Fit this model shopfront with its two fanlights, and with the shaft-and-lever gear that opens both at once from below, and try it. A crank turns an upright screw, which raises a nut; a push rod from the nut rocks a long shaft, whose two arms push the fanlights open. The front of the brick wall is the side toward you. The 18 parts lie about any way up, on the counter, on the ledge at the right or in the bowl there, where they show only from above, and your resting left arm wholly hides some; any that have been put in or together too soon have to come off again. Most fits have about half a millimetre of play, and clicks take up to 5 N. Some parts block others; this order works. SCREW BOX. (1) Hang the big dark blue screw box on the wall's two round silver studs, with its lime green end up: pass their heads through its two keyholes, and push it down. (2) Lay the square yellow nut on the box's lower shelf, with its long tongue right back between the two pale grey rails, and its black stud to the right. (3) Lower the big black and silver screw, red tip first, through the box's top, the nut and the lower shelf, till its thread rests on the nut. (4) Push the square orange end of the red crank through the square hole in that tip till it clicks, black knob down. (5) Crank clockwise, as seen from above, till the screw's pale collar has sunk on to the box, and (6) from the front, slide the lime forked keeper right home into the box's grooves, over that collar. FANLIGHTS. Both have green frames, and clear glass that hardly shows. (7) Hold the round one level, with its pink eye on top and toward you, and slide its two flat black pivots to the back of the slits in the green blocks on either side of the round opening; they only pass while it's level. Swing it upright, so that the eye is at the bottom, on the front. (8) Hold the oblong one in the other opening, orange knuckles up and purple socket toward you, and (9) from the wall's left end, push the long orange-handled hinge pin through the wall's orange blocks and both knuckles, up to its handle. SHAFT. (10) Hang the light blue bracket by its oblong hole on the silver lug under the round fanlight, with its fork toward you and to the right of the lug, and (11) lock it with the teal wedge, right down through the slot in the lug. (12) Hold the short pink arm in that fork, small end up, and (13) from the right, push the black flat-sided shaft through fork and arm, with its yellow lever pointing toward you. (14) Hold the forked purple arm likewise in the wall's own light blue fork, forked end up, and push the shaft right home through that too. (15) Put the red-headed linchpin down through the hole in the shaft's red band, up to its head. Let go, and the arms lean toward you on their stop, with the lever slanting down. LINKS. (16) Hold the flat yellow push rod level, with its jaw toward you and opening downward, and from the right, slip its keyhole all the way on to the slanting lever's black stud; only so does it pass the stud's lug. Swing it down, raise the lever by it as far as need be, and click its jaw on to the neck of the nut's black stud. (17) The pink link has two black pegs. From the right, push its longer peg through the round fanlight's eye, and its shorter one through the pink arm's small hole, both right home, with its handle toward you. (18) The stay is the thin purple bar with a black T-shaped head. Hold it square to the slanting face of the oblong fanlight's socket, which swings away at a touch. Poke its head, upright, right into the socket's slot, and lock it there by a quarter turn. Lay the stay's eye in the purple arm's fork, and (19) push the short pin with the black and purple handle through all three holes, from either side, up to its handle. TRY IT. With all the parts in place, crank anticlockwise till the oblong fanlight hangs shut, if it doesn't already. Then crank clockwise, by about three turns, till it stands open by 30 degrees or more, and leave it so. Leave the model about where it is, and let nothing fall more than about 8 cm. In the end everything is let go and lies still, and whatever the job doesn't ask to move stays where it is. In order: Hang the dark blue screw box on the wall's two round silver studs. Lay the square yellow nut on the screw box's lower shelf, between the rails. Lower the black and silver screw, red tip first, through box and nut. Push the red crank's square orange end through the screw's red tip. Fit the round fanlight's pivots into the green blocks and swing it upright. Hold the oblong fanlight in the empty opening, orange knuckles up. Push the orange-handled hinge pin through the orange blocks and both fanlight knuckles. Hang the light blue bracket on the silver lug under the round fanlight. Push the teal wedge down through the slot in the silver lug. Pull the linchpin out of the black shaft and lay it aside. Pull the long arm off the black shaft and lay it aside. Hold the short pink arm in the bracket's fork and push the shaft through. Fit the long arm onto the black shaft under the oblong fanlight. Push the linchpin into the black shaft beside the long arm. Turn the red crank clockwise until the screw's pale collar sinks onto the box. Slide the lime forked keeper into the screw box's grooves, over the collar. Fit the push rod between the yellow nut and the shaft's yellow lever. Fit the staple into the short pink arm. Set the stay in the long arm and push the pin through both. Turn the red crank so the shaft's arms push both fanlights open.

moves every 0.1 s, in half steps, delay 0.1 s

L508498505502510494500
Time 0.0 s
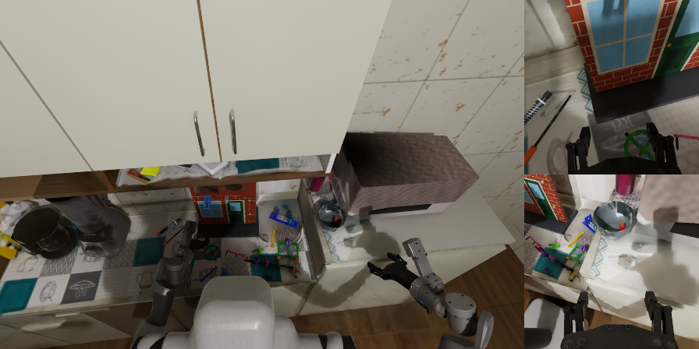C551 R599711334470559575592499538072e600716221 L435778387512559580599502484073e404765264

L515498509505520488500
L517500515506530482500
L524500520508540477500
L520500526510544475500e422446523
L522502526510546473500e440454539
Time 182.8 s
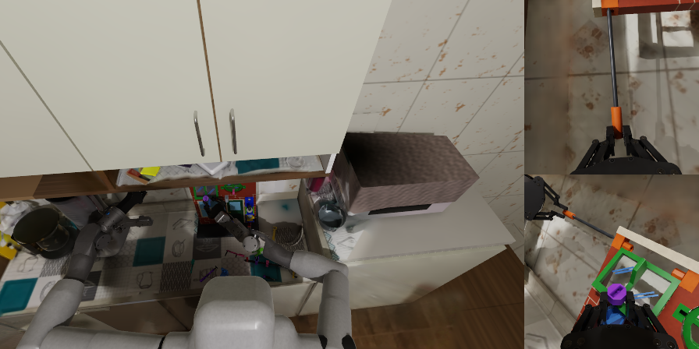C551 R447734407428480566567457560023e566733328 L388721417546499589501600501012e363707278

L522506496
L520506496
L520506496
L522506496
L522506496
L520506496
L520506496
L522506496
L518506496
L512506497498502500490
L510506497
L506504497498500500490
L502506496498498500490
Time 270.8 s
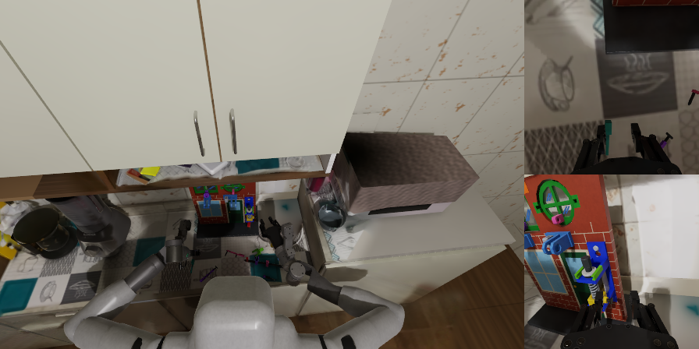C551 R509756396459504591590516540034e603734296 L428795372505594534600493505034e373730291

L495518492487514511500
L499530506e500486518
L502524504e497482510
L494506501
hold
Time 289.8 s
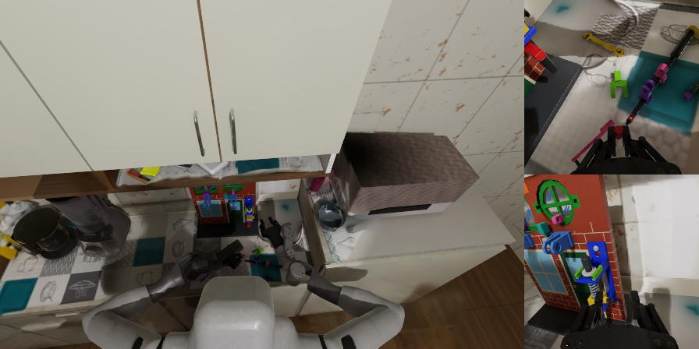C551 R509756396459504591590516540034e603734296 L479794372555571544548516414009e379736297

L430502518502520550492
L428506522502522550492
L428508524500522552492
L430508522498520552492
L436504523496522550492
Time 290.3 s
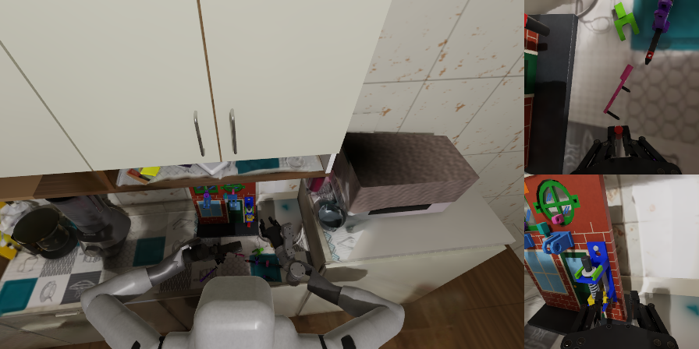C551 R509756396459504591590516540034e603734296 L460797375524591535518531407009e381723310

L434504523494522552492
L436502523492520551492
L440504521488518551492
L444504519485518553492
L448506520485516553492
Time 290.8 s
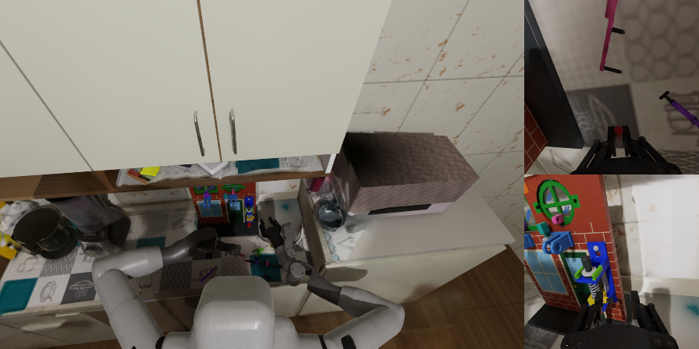C551 R509756396459504591590516540034e603734296 L444799379485596523487521403009e392708325

L458508517486514549492
L467512515484512547492
L479512512487508537492e597468542
L485510511491506529492e586474531
L489508511496504518492
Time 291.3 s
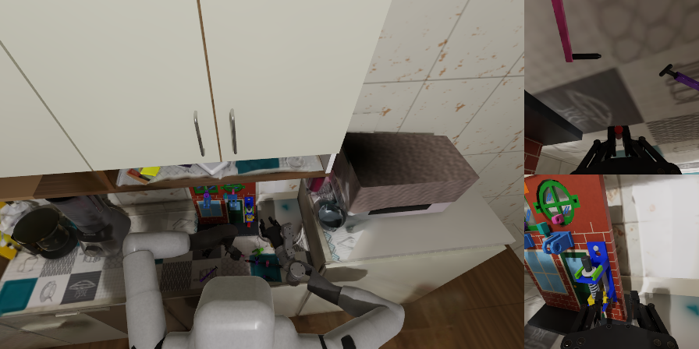C551 R509756396459504591590516540034e603734296 L437802381454588514474501403009e412700337

L494514505497502508492
L496520502
L498522500e518504504
L500522500e518502504
L498518504
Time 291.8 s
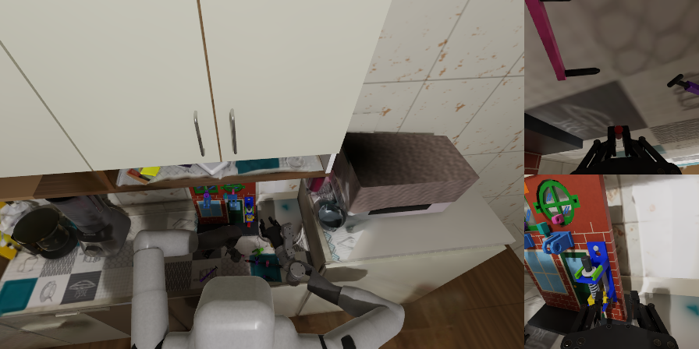C551 R509756396459504591590516540034e603734296 L437807381451587512473499404009e418700339

L498512502
L498506500
hold
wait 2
L500500500500500500514
L500500498500500500510
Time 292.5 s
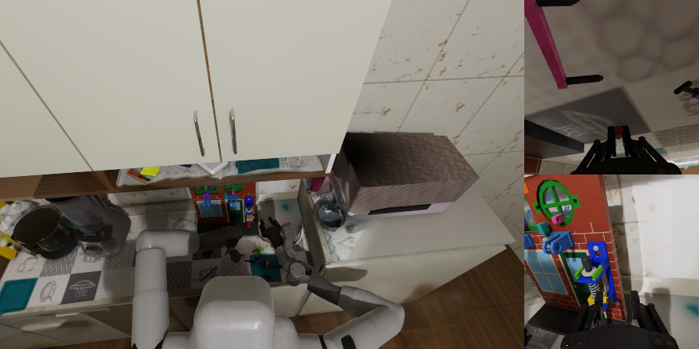C551 R509756396459504591590516540034e603734296 L437808381451586513473499404010e419701339

L500500498500500500507
L502500496
L504496496
L506490497
L512480495
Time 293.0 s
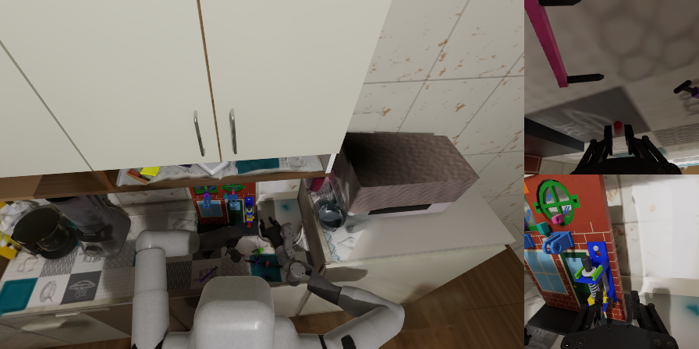C551 R509756396459504591590516540034e603734296 L437808381451586513473499404017e419700339

L516472497e516472503
L518470498e518470502
L514468503
L508482501
L504492500
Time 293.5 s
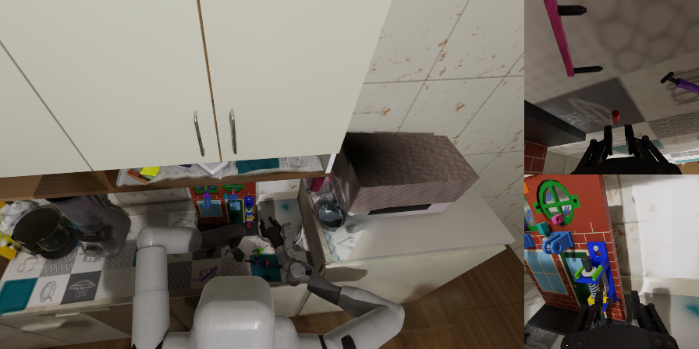C551 R509756396459504591590516540034e603734296 L440802380451586513473499404017e422695340

hold
hold
hold
hold
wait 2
R502504498495494494500 L508496499499500492513
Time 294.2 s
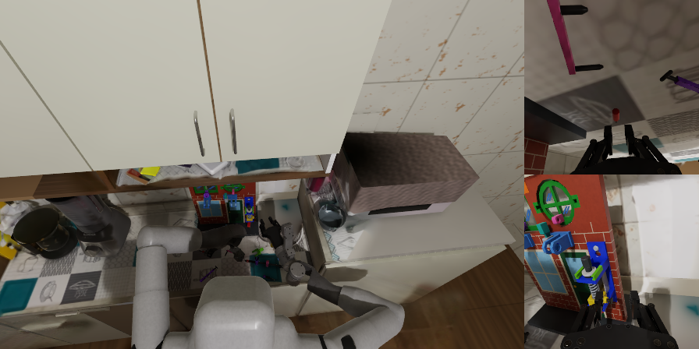C551 R509756396459504591590516540034e604733296 L441802380451586513473499404017e421694339

R502508494489488487500 L514492497496500482513
R507506493486482477500 L524484496493498465508
R507508489481476468500 L535480495492496455500
R513506489481474464500 L541476495492496449500
R515506489483470462500 L543476492490496447500
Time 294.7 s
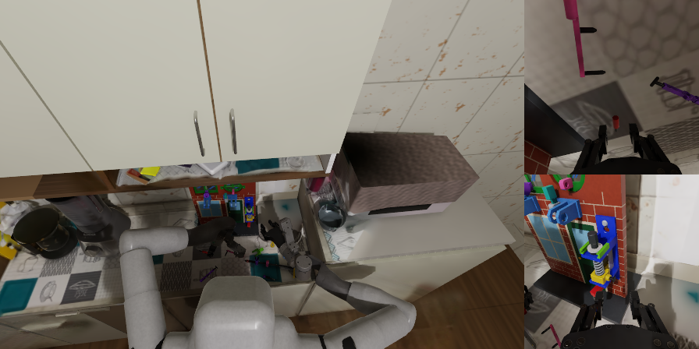C551 R510762393447531579584504555034e609724295 L449798378481598506474501403029e407694335

R515508489485468463500 L545476490488494447500e429510464
R519508492487468463500 L547480490488494449500e441518465
R519512492487468463500 L549480490490494449500
R519516490489466465500 L553484486490494449500
R517518485489464467500 L557486487488494449500
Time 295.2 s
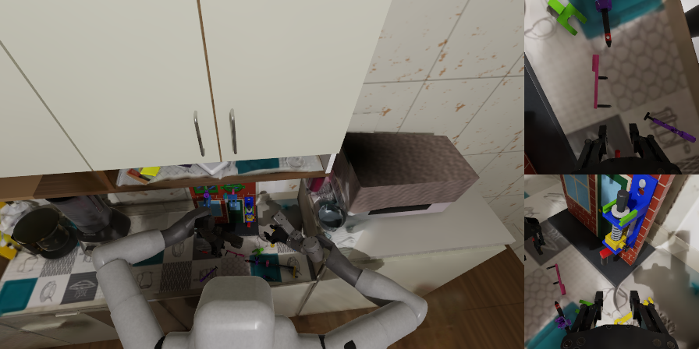C551 R513767387440560553560489579034e610714299 L463792374529596495479502402029e392699326

R515522483485464467500 L561490487486494449500
R511524483484462471500 L561496489488494449500
R510526481484462473500 L563500487488494449500
R511526483482470476500 L561510489488494451500
R507520487484474481500 L559518493488494453500
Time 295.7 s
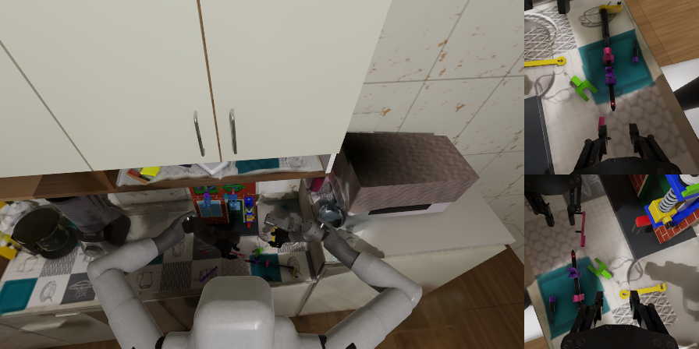C551 R515774381445580525529490595034e607709307 L480789371567573488482500402029e387709322

R505516490489482485500 L547526496489496459500
R502510494493488489500 L536528499493498463500e521568494
R502506498496494496500 L528528498496498482500e518550498
L529528494
L518514500
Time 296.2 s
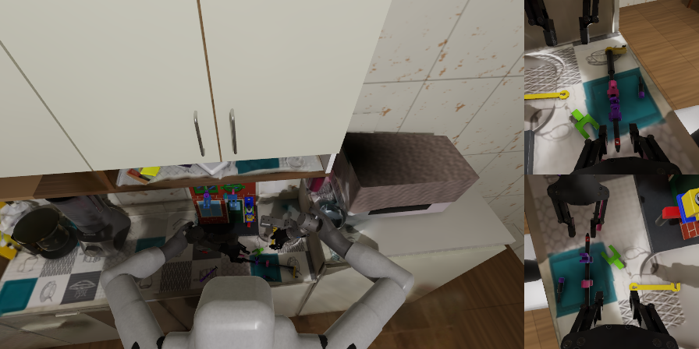C551 R516777379451586511516496599034e603706314 L492794369585550485483499401029e391723322

L502506500
L496504504
L496504502
L496504502
L498504502
L498502502
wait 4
L512508499
L524514496500504500500
L533518493
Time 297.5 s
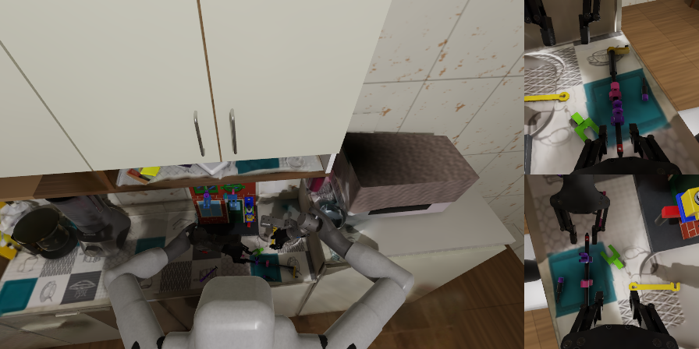C551 R516777379451586511516496599034e603706314 L495797369585550485483499401029e394725323

L533518493500504502500
L525516494500502502491
L516510495500502500491
L508506495500502500474
L508504497500502500478
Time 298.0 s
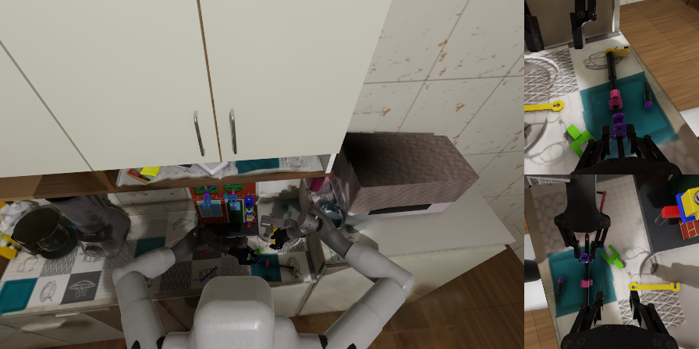C551 R516777379451586511516496599034e603706314 L500799368585551484481499402017e398727325

L506502497500500500489
L502502496500500500489
L500502496498500500489
L500502496
L500502496
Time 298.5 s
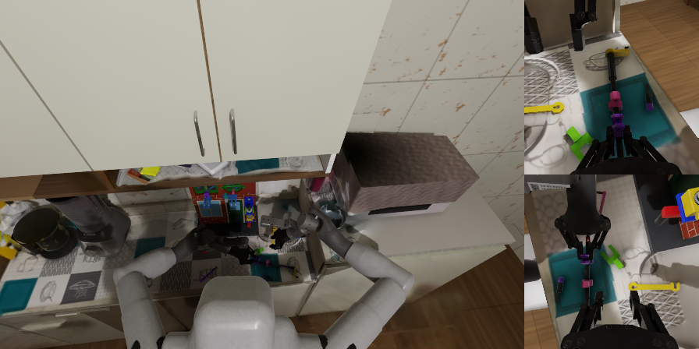C551 R516777379451586511516496599034e603706314 L501800368585550484482499402012e398727325

hold
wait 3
L498482500
L496464504
L487450517
L480446524504498496490
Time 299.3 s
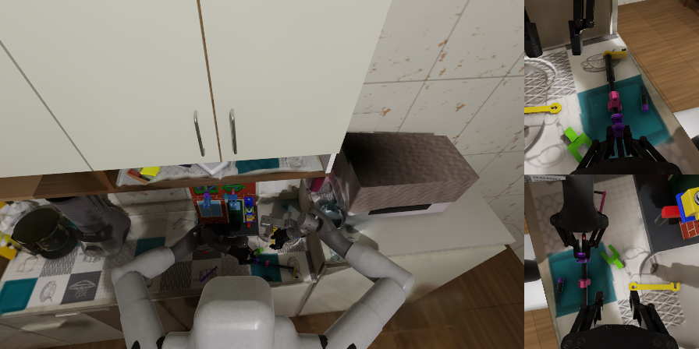C551 R516777379451586511516496599034e603706314 L499796368584551482481497402012e396725325

L471454532506498497490
L467462533504498496490
L463470539504496496490
L460476541504496498490
L460480541
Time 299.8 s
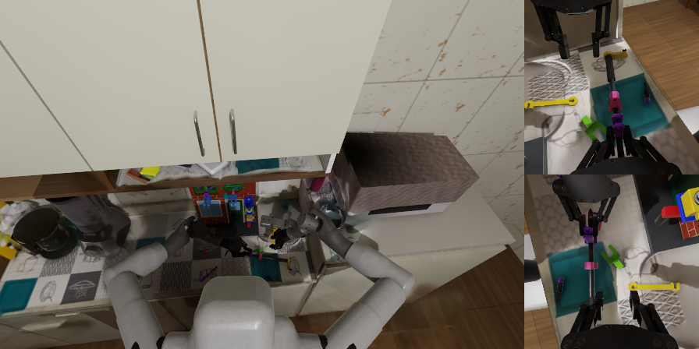C551 R516777379451586511516496599034e603706314 L491789373585550484482499402012e393722324

L460482541504498496490
L458486543506498497490
L458488541504496498490
L467488535
L473488532504498498490
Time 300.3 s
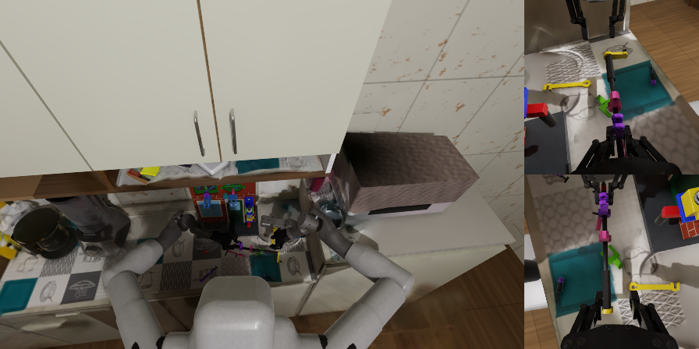C551 R516777379451586511516496599034e603706314 L480788382585550486483501401012e393721324

L488490521
L499490514
L503488508
L503488508
L503488508
L503488508
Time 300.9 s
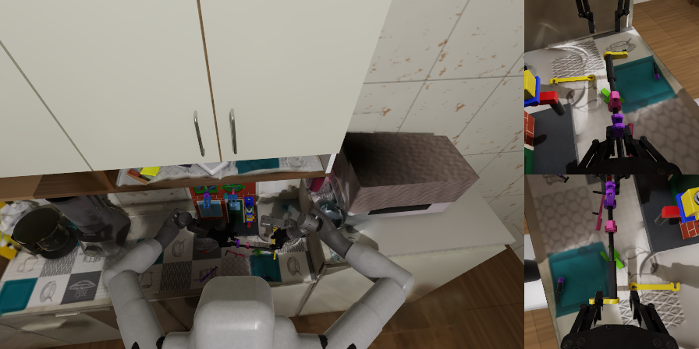C551 R516777379451586511516496599034e603706314 L478787384586550487484502401012e393721324

L502492504
L500496502
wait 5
R502512500500496500500
R502524500500492498500
R494532499
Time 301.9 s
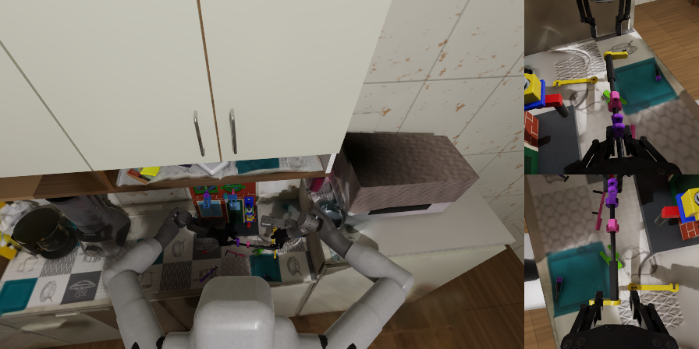C551 R516779379451586511513495599034e602707314 L478786384586550487484503401012e393721324

R484534501
R482536500
R482538498
R480538498
R480536500
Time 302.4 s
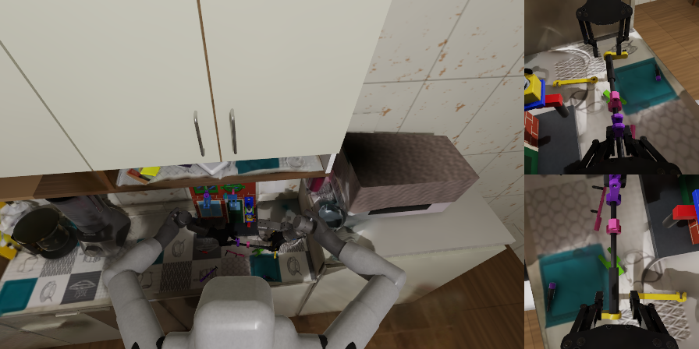C551 R512787380451587510513495599034e599710317 L478786384586550487484503401012e393721324

R482536500
R482536500
R486528499500500500489
R490518497500500500489
R494512498498500500470
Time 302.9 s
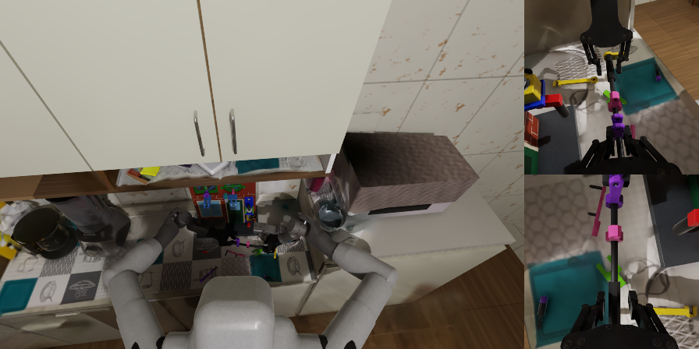C551 R508794381451587511513495599024e595713319 L478786384586550487484503401012e393720324

R496508498498500500476
R498504498500500500486
R500504498500500500486
R500504498500500500486
R500502498
R500502498
hold
L500500500502498500490
L498500500504496500490
L496502500504496500490
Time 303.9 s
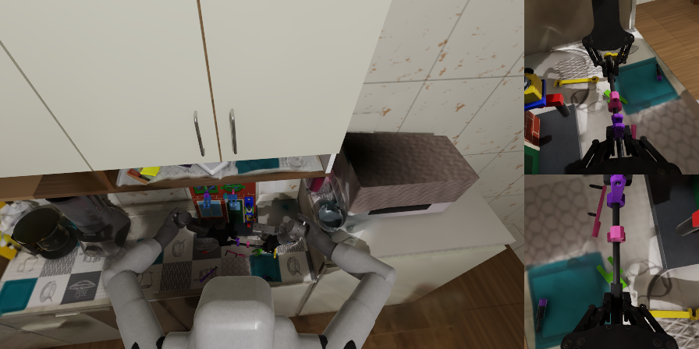C551 R508795381451587510513495599015e595714320 L478786385586550488485504401012e393720324

L494504499502494500490
L484504501
L474504504
L465504507
R506502502 L457506510
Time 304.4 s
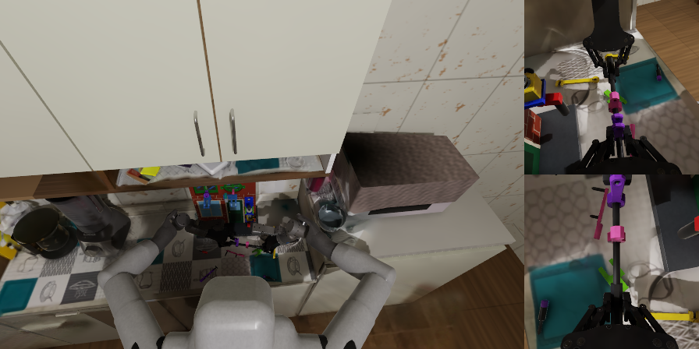C551 R507794380450586510512495599015e595714320 L476786384587549490485505401012e390720322

R510504503 L451508512
R516508503 L445508515502494504490
R520510504 L440508519502494504490
R526514506499504494490 L436510523500492504490
R530516507499506494490 L432510524501490506490
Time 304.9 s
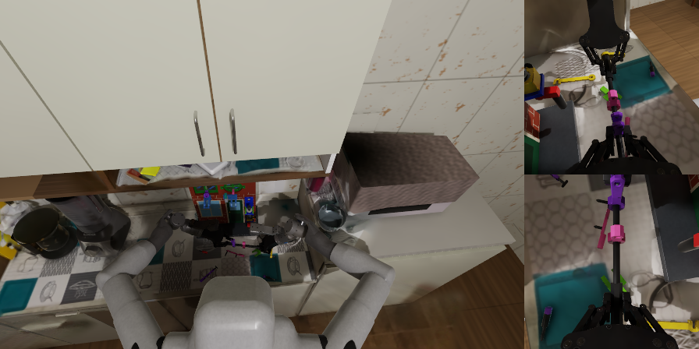C551 R504792380448585510510495599015e595714320 L470785384587548488484505401012e389720322

R528516504499506494490 L436508521501492506490e488484495
L461504507e498486502
R496496500 L463508505
R496496500 L476506504
R496496500 L500500500500500500500
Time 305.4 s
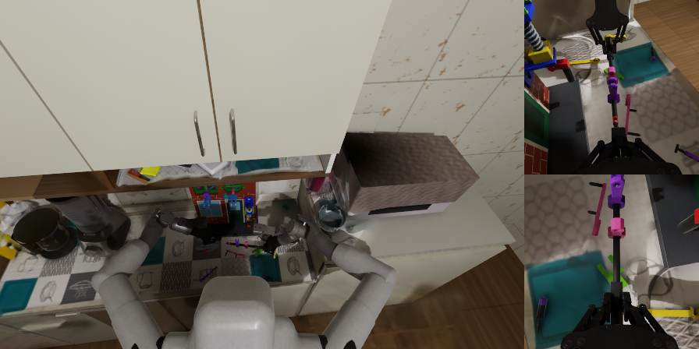C551 R508795380451587510513495599015e595714319 L460786387586549491486505401000e388718321

R498498502 L500500500
hold
L496504502
L498504502
L498504502
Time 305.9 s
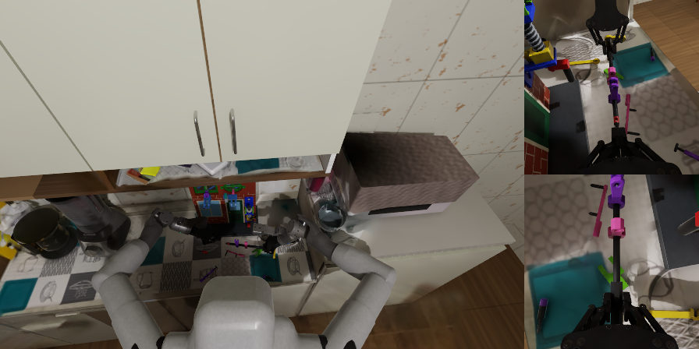C551 R508795380451587510513495599015e595714320 L460785387587549491486506401000e389718321

L496504502
L510514501498498500540
L524524498498498500540
L539532495496498500531
L543536494496500500512
L537532493
L529524494
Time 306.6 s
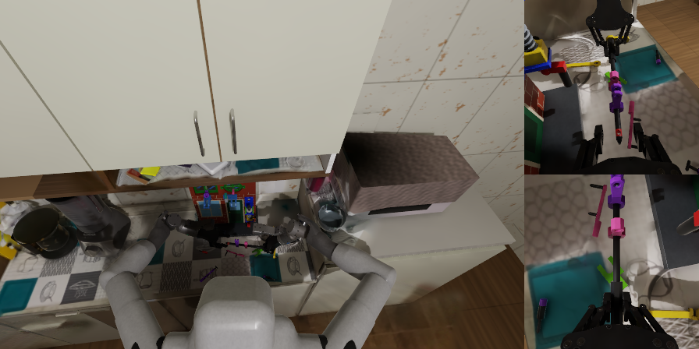C551 R508795380451587510513495599015e595714320 L469792386587548490487504401040e392721323

L512514497
L504508496
L500506498
L498506498
L498504498
L498504498
hold
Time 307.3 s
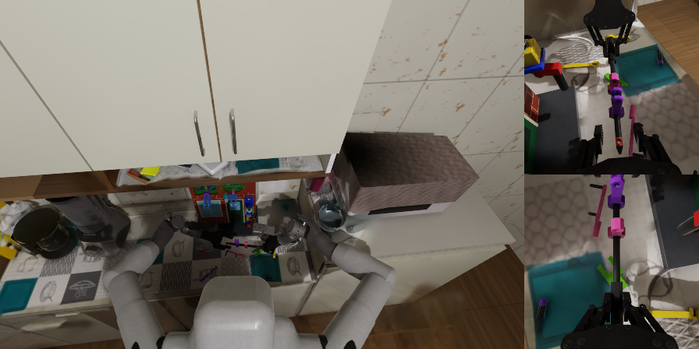C551 R508795380451587510513495599015e595714320 L470793386587548490487504401040e394722324

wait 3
L512508499
L526516498500502500500
L535518495500504500500
L532518497502504500500
L522512498502504500490
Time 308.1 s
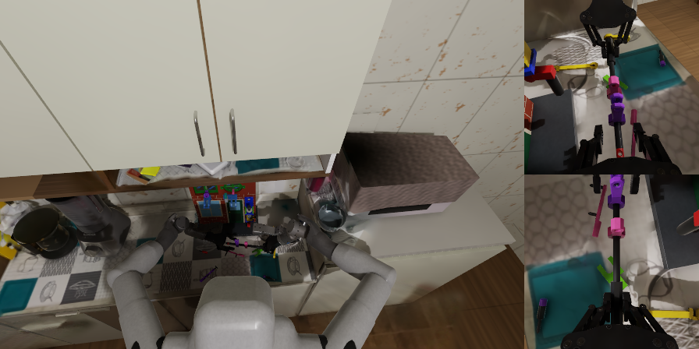C551 R508795380451587510513495599015e595714320 L476797385587549489485504401040e396724325

L516508499500502500490
L508504501500500500463
L504502500500500500468
L502502500500500500479
L502502500500500500479
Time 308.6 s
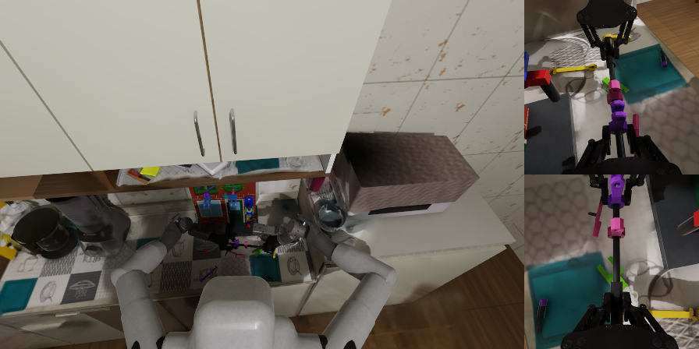C551 R508795381451587510513495599015e595714320 L478798385587549489485504401021e398725326

L502500500500500500479
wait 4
L498500500
L496500500500498500490
L494500499498496500490
L492498499
L486498501
L478498502
L467500505
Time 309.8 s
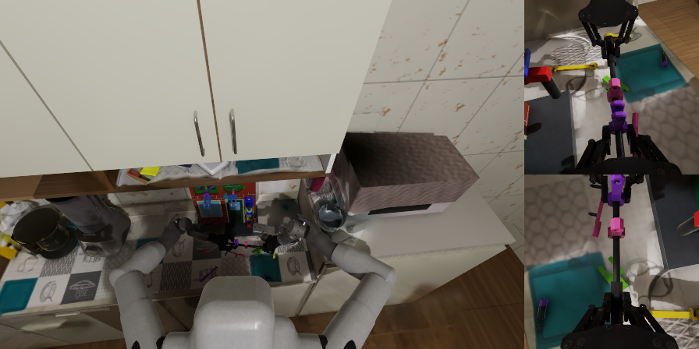C551 R508795380451587510513495599015e595714320 L476798385587549489486503401021e397725325

L463502507
L461500507
L459500507
L461498507
L463498507
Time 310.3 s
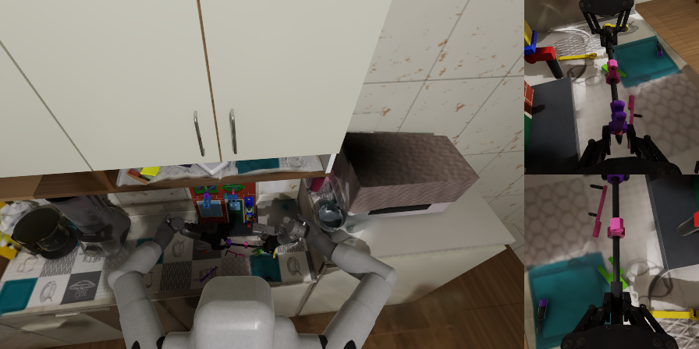C551 R508795380451587510513495599015e595714320 L467798386587549489486503401021e396725325

L461498507
L459500509
L475500508
L494498505
L502496500
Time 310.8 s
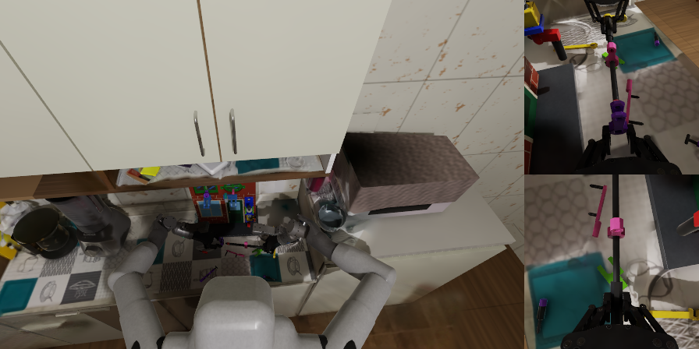C551 R508795380451587510513495599015e595714320 L460798387587549490486503401021e396725324

hold
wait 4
R495486494504492500490 L486500501506500502490
R489474487508484501490 L470502501509500507490
R478454478516472501490 L456502498520502522490
R472440470520464502490 L454500494534506531490
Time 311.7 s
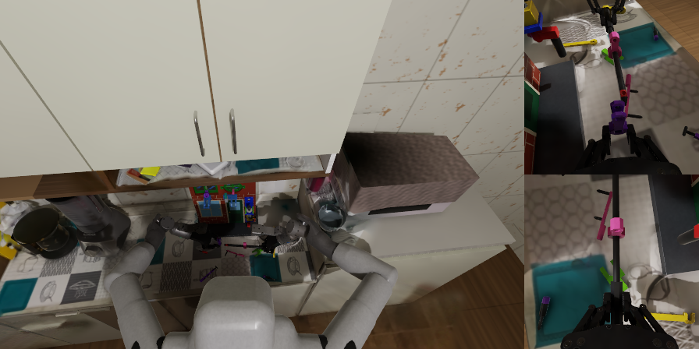C551 R506790378450586511502489599015e596711319 L454799387582556494485510402021e391722321

R472440470520466502490 L451492486537512535490
R478450476518472502490 L447494482537512537490
R484464481512480501490 L443490481537514537490
R487474485510486501490 L440490479535516539490
R495488492504492500490 L439490481533518539490
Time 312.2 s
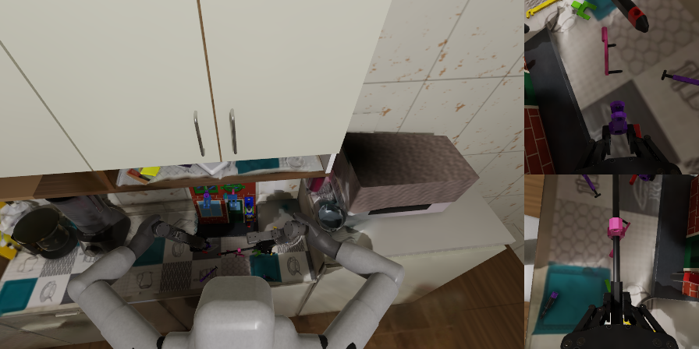C551 R500778373446584511480474594015e598706318 L438799384557582509465534413021e376709310

R498498496 L437488481531520539490
L433488482529520541490
L433488484527520542490
L433490486524520544490
L431492486522522544490
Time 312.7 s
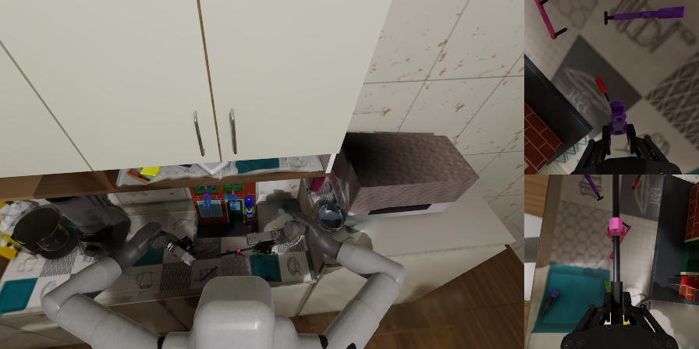C551 R500777373446584511479474594015e599706318 L419797380524594525435534432021e369702299

L433498488518522546490
L434504492516520548490
L448512496514518545490
L458520496512516543490
L478524498507512535490
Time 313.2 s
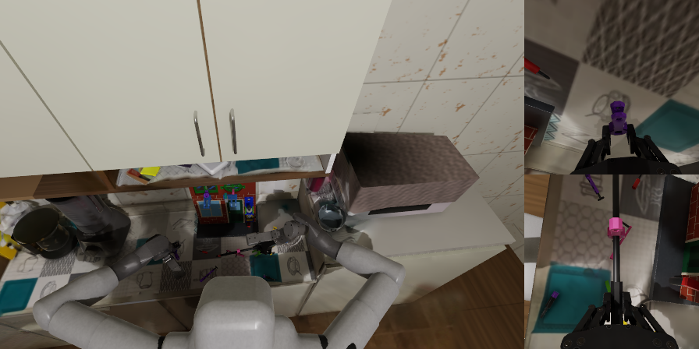C551 R500778373446584510478474594015e599706318 L402798380488591539414510449021e368702295

L490526497502510526490
L498524500501506514490e507518515
L500524498e503518506
L498524500
L500522502
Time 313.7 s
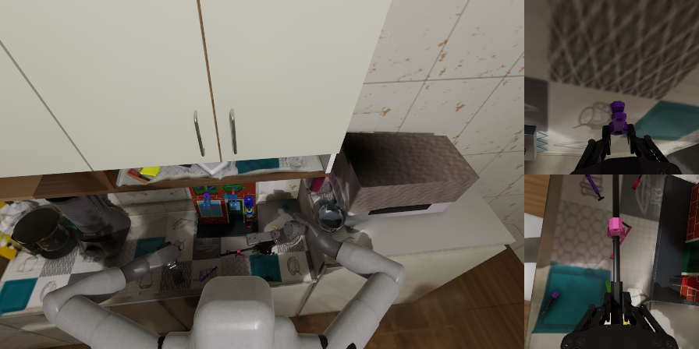C551 R500778373446584510478474594015e599706318 L401803379479589540412501453021e369704299

L500524500
L498524500
L498516500
L500506500
hold
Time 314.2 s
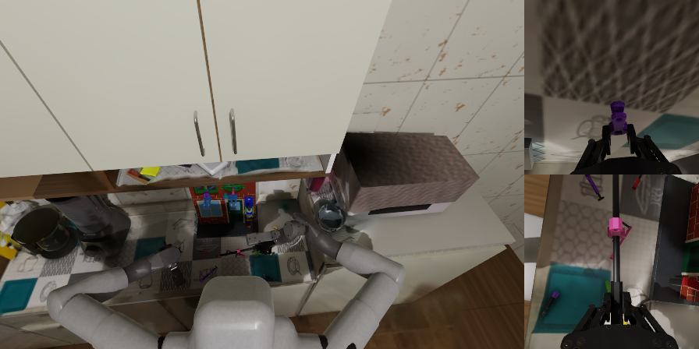C551 R500778373446584510478474594015e599706318 L401808379479589540412501453021e370706300

hold
L500500502502502502514
L500500500502502502510
L502502498500500500508
L502500498
L502494498
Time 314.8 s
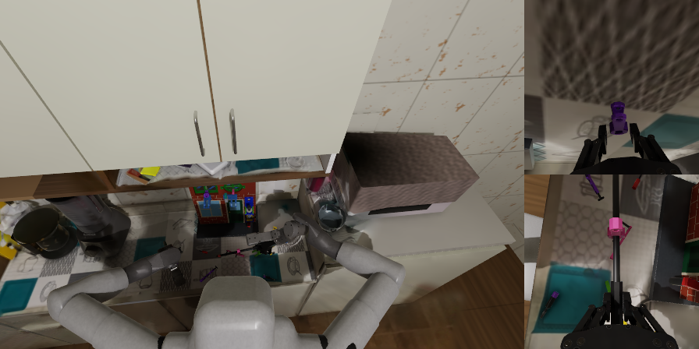C551 R500778373446584510478474594015e599706318 L401808379479589541412501453031e370705300

L502488496
L503478492
L505472490
L507470491
L507470491
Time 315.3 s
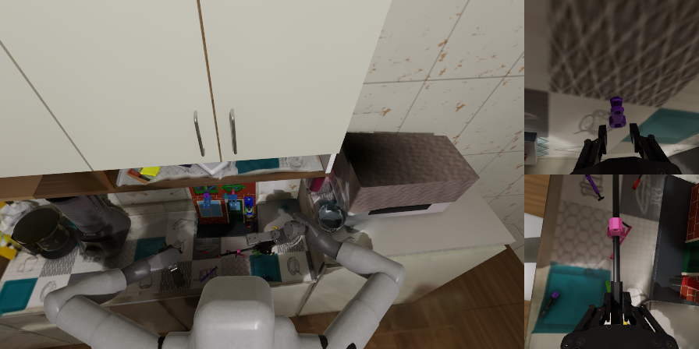C551 R500778373446584510478474594015e599706318 L402803377479589540412500453031e369705298

L502482496
L500492500
hold
hold
R501504516502510498490 L506492502508494495500
R503508534502520494490 L514486505515486489500
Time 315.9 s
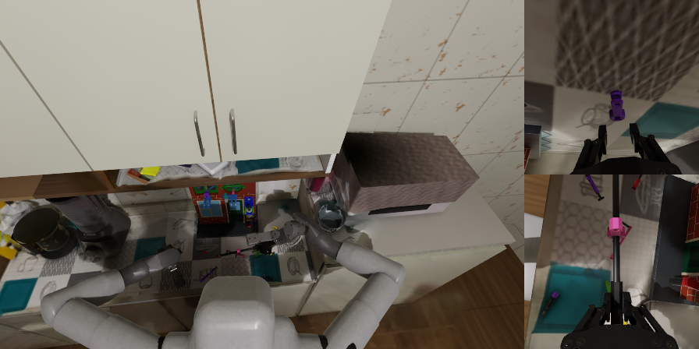C551 R501778374447584513481474595015e597706320 L403800376479588542413503451031e368704296

R490494571499530494490 L526480504522478480500
R477478606494536498490 L534476503528472472500
R475452578484530503490 L538474501529470468500
R479438532473520508490 L542474500529468466500
R490448499481510508490 L544472502529468464500
